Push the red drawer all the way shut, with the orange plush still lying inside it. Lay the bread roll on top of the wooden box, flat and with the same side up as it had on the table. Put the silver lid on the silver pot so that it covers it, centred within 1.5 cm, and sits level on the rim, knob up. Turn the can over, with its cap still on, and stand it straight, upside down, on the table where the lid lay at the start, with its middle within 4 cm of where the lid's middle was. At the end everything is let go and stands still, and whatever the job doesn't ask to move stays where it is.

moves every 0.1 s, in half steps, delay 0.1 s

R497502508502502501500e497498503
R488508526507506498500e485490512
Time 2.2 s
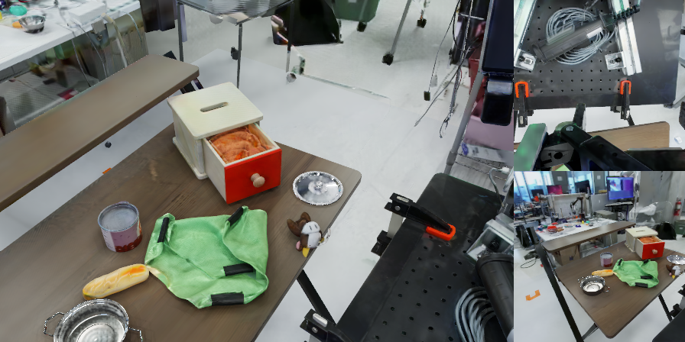C540 R555560337504596472445478419087e643467283

R474518554512514496500e469478527
R459528587519524494500e447464546
R444540618526532493500e423454565
R429548644531538492500e400446585
R416556663534542494500e379446602
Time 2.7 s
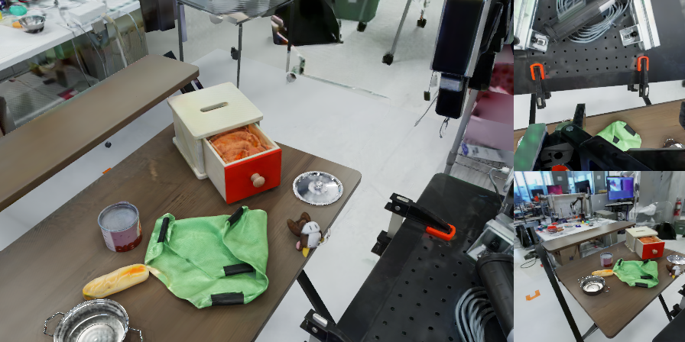C540 R548565351500599485435489425087e636463289

R404566673536542496500e360450614
R394576676537542499500e344460621
R389584672537540503500e335474624
R386592663536536507500e331490623
R386596647533532510500e333506617
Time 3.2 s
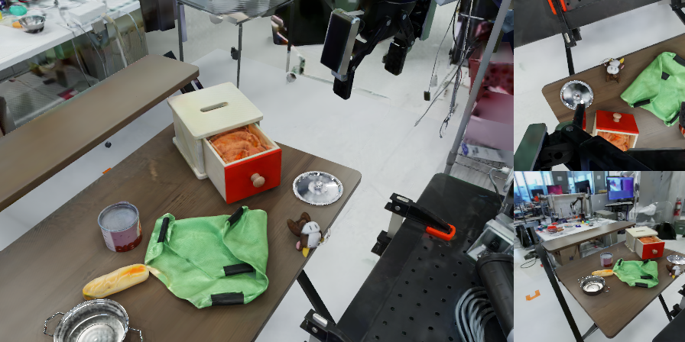C540 R530577381495599511418502443087e614457306

R390596630529526513500e338520609
R395594610525522513500e351532598
R407588591520518516500e368540586
R420578573516514514500e386542571
R437562556512510513500e412538555
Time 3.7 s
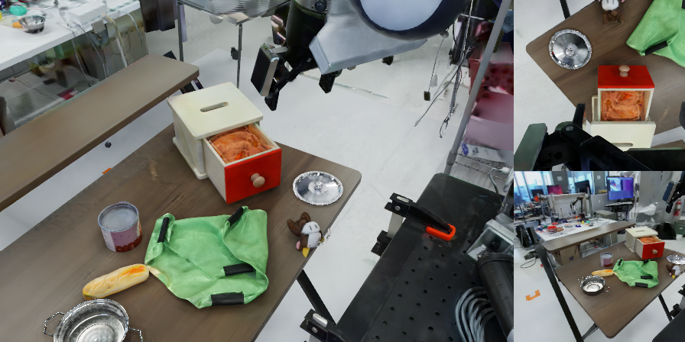C540 R512594398488596526411501454087e591460321

R455542541508506507500e437528537
R472522528505504504500e463518520
R483506522
R489496517
R493492514
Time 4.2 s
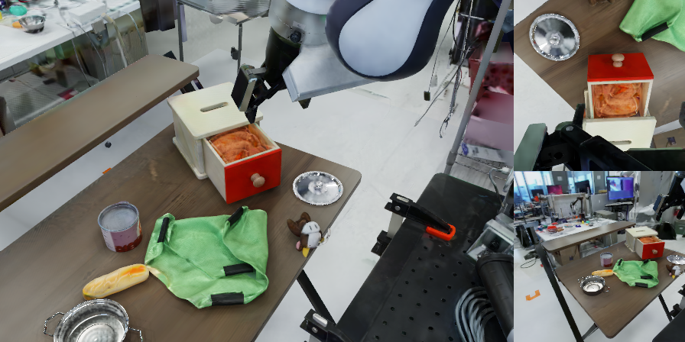C540 R507600401485595529410499456087e582464327

R496494511
R497496509
R498500506
hold
hold
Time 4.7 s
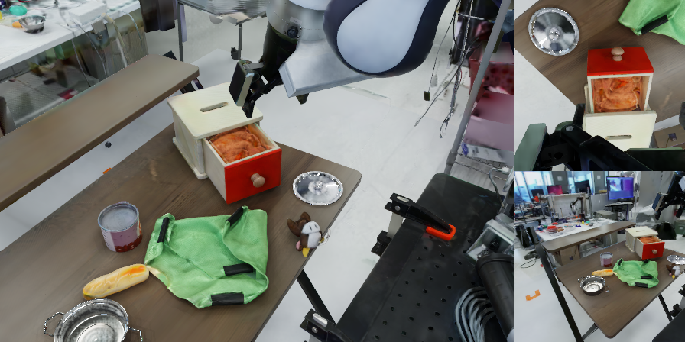C540 R506599403485594530410499457087e582464327

hold
hold
hold
hold
hold
R502528494498500499471
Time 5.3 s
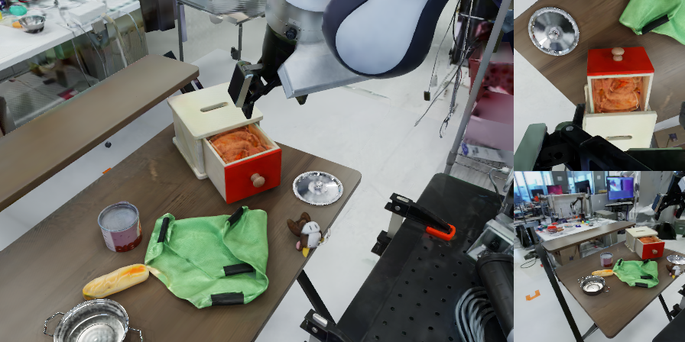C540 R506599403485594530410500457087e580465328

R503558491496498499472
R503580486494498498474
R501596485494496498460
R499602485492496499465
R494598487494498500474
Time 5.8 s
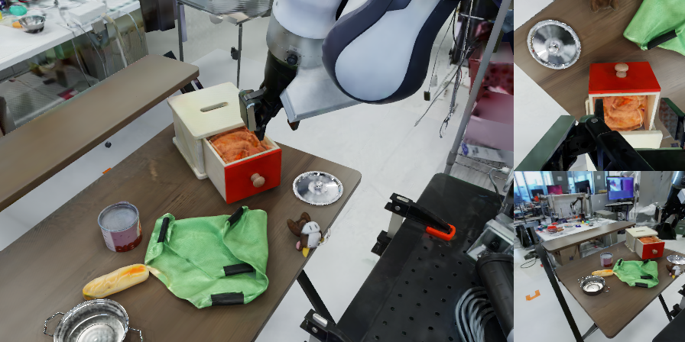C540 R508611400487595527411501455047e574469331

R492598488494498500460
R491598490493498502464
R491594490493498502474
R489590494493500502481
R490586498495502502490
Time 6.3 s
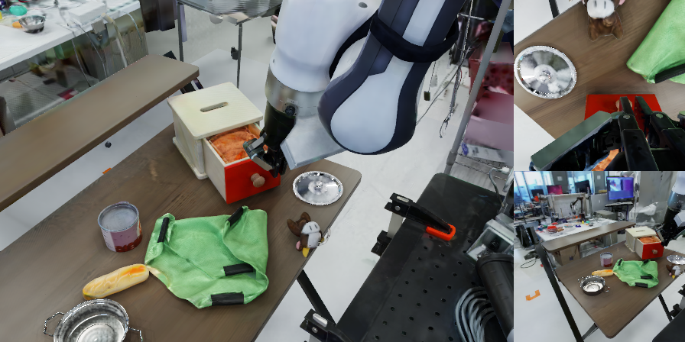C540 R509629398490597524412502453001e564478337

R486580508496502505500
R484576515498502506500
R477558528498502506500
R472542536498504506500
R466522545498504506500
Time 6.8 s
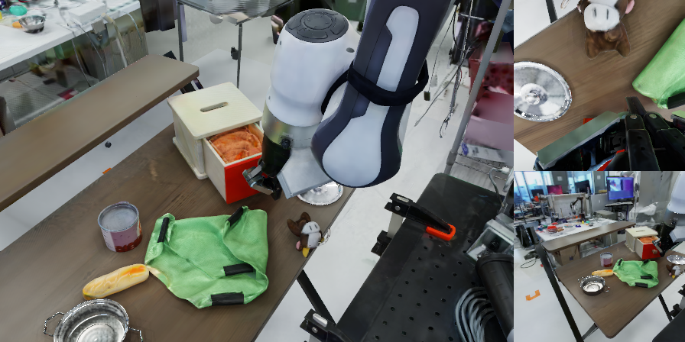C540 R507641400490597523412502453000e558486343

R466510551498504506500
R463504559
R463502565
R461502571
R460504575
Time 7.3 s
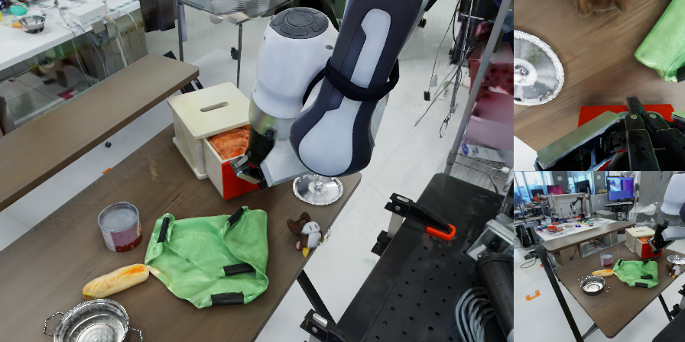C540 R501642410489596524411501455000e558492348

R461506571
R461508565
R466508551
R470508542
R475506533
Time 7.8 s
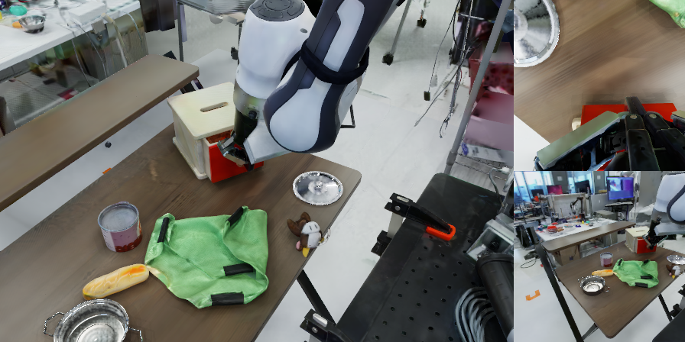C540 R496642422489596524411501455000e559496354

R479506528
R483504523
R486504516
R488504515
R489504513
